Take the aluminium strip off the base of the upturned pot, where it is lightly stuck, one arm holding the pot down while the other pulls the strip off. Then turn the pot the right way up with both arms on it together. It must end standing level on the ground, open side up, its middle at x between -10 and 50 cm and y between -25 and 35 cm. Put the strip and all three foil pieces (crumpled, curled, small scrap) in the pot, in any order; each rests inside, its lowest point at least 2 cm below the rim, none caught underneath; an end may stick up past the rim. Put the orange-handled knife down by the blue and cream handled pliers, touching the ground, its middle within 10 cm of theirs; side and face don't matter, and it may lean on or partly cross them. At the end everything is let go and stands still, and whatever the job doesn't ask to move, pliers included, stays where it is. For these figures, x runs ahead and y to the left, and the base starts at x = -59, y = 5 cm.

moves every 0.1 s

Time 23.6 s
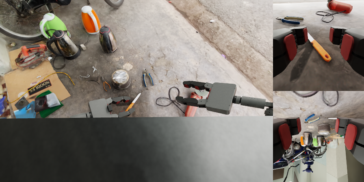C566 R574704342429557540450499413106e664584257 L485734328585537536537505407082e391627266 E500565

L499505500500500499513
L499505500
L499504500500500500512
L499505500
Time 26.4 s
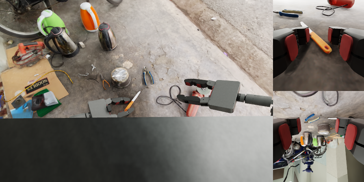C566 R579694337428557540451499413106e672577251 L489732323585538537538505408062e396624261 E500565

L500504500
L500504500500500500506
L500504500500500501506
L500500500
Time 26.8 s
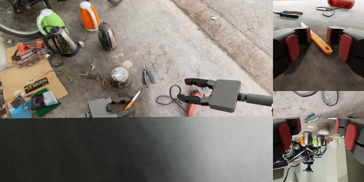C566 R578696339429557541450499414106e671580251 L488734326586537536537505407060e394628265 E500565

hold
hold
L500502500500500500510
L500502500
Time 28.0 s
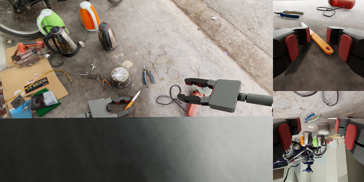C566 R578696339429557541450499414106e671579251 L488734327586537536537505407060e394628265 E500565

hold
hold
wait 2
L500502500500500500460
L500503500500500500460
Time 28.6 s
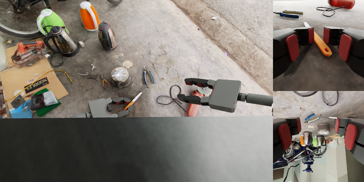C566 R578696339429557541450499414106e671579251 L488735327586537536537505407016e394628265 E500565

L501505500500500500485
L501504500
L500503500
L501504499
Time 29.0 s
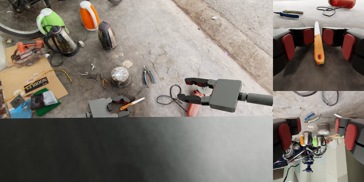C566 R578695339429557541450499414106e671579251 L489734327586537536537505407003e394628265 E500565

L501503500
L501502500
L501503500
L501503500
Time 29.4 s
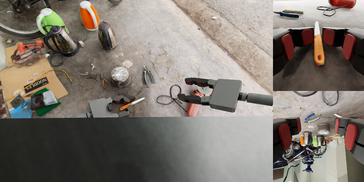C566 R578694339429557541450499414106e671579251 L489734327585537537538505407003e395628265 E500565

L500500500
L500500500
L501500500
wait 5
L500495500
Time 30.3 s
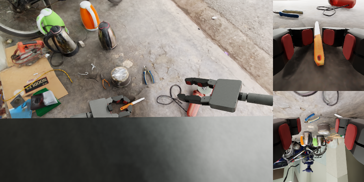C566 R578694339429557541450499414106e671578251 L489734327585537536537505407003e395627265 E500565

L500489500
L500479501
L501473502
L501469503
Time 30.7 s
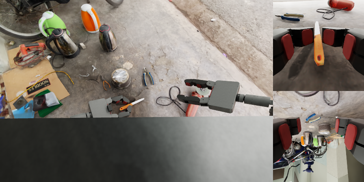C566 R582695342429557541450500414106e673577255 L492729328585538536537505407003e395622265 E500565

R500503500 L500468504
R500505500 L500468505
R501508500 L496467504e434494463
R501508500 L495479502e468497472
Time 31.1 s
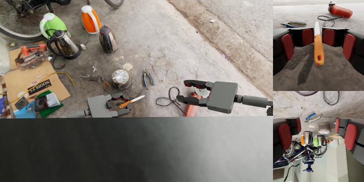C566 R575702343429557541450500413106e665583257 L485723332585537537538505408003e370625258 E500565

R500505500 L496497499
R500503500
R500502500
hold
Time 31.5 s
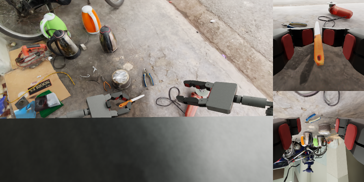C566 R575703343429557541450500413106e665584257 L485723332585538537538505408003e369625256 E500565

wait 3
B505498494
B509497489
B514496484
B518496482
B519496480
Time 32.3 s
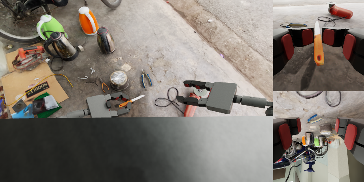C565 R577701344429557541450500413106e667582258 L486721333585538537538505408003e371623257 E500565

B520496480
B520497479
B520498479
B520498479
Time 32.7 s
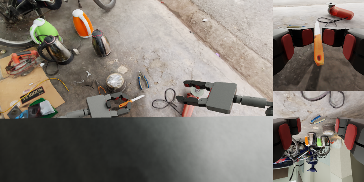C566 R581702341430557542449500414106e669583254 L490723332585538536537505407003e373625258 E500565

B520498479
B520498479
B520498479
B520498479
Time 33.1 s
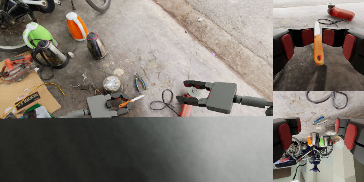C567 R583702337430557542449500414106e671583250 L492723327585538536537505407003e375625252 E500565

B520498479
B520498479
B520498479
B520498479
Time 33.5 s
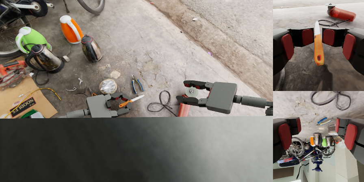C566 R582702340430557542449500414106e670583253 L491723330585538536537505407003e374625255 E500565

B520499479
B520499479
B520499479
B520498479
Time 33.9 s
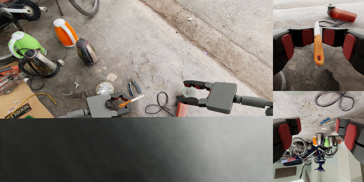C565 R577702343429557541449500414106e666583256 L486722332585538536537505407003e370624258 E500565

B520498479
B519498479
B515499485
B510499490
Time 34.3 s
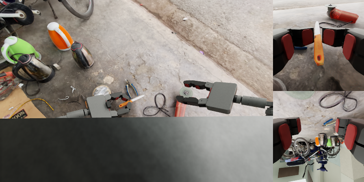C566 R581702340429557541450500413106e670583254 L490722328585538537538505408003e374624252 E500565

B505500494
hold
hold
hold
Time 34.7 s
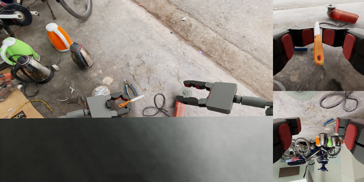C566 R578701341430557542449500414106e666582254 L487721331585538536537505407003e370623256 E500565

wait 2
L501501506500499501498
L502502512500498501498
L502501514499498501498
L503500515499498501498
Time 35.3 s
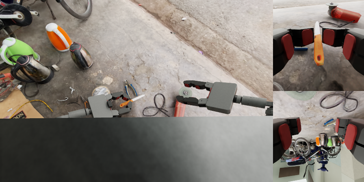C566 R578701341430557542449500414106e666582254 L488723333584540537538505408003e372624257 E500565

L501501515499498502498e507502498
L501502514499498501498e507503497
L503501513500498501498
L503501513500498501498
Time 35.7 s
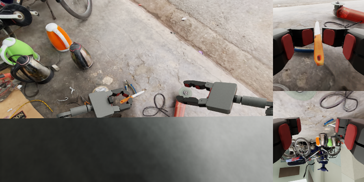C566 R578701341430557542449500414106e666582254 L488723340582542539541505409003e374624258 E500565

L501502514499498501498
L502501514499497501498
L503500515500497501498
L502502514499498501498
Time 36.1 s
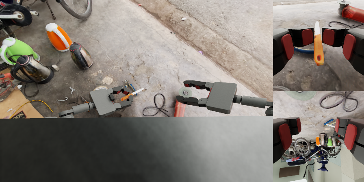C566 R578701341430557542449500414106e666582254 L489724346580543542545504411003e376625259 E500565

L502501514499498501498
L502500515499498502498
L503501514499498501498
L503502514500498501498
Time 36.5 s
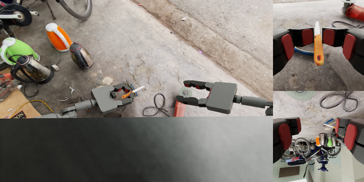C566 R578701341430557542449500414106e666582254 L490725350578545543546504412003e378624262 E500565

L503501515500498501498
L503502514499498501498
L503501515499498501498
L503501514499498501498
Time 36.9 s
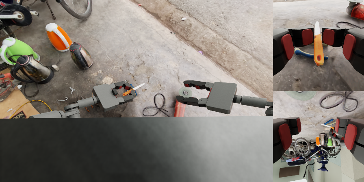C566 R578701341430557542449500414106e666582254 L491726357576547545549504413003e383624265 E500565

L503501512500498501498e509501501
L502500508e507501499
L504501506500498501498
L505502507
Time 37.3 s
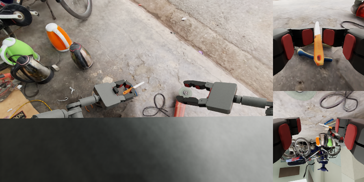C566 R578701341430557542449500414106e666582254 L492727361574548547552504415003e386624266 E500565

L505503507499498501498
L505502506
L504502505
L505500505500499500498
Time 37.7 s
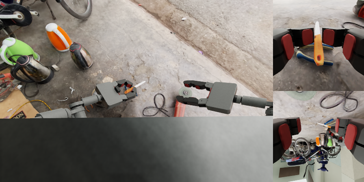C566 R578701341430557542449500414106e666582254 L494728363573549548553504415003e390624267 E500565

L503501505
L503501504499499501498
L503501504
L503501503
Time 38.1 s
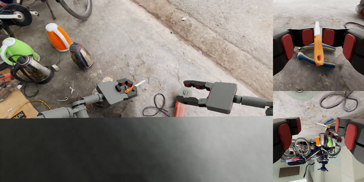C566 R578701341430557542449500414106e666582254 L495729365572550549554504416003e391624268 E500565

L503500503
L502500503500499500498
L502500503
L502501503
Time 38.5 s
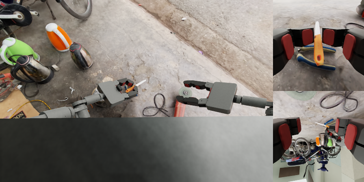C566 R578701341430557542449500414106e666582254 L496729365571550549555504416003e393624269 E500565

L503501503500499501498
L503500504
L502500503
L503500503
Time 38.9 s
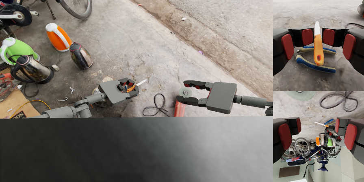C566 R578701341430557542449500414106e666582254 L497730366571551549555504417003e396623269 E500565

L502500503500499500498
L502500502
hold
L501498501
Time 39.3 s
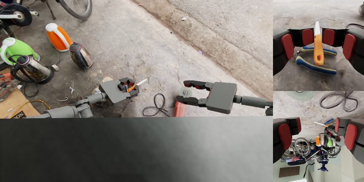C566 R578701341430557542449500414106e666582254 L498729367570551550556504417003e397623270 E500565

hold
hold
hold
hold
L500502500
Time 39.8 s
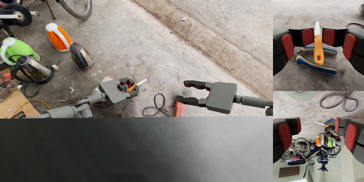C566 R578701341430557542449500414106e666582254 L498730367570551550556504417003e397623270 E500565

L500504500
L501503500
L501502500
L500503501
